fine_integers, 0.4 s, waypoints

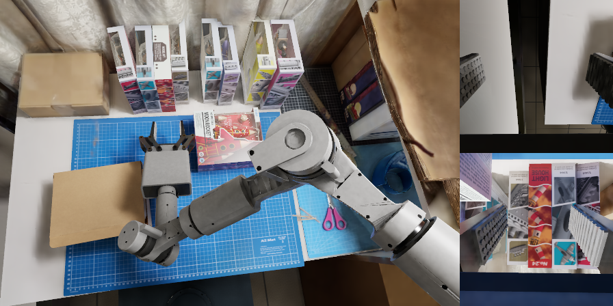R 507 -5 114, 89 -3 -46, 3 100 0, 57. L 377 432 159, -1 -1 -100, 1 -100 1, 81. Camera 234 -42 775, 28 -16 -95, -12 -98 13
50655,-507,11389,321,20516,-169,5708,37681,43233,15865,31327,178,-160,8060

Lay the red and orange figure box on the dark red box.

57073,-232,9381,341,20505,-223,5790,37681,43233,15867,31327,178,-158,8060
